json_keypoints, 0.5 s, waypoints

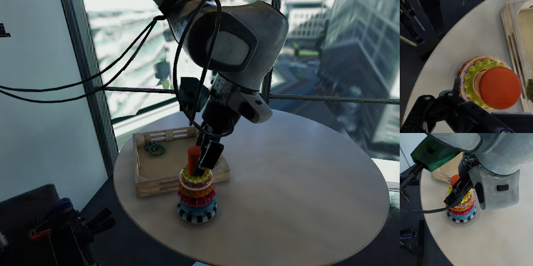R 480 -73 158, -31 27 -91, 59 81 4, 80. Camera 204 -437 487, 54 69 -48, 78 -63 -1
{"arm": {"points": [516.6, -104.7, 268.0, 450.1, -113.1, 156.5, 508.9, -32.0, 160.4]}}

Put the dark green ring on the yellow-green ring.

{"arm": {"points": [515.0, -38.9, 349.4, 451.3, -42.5, 236.2, 527.3, 22.2, 235.4]}}
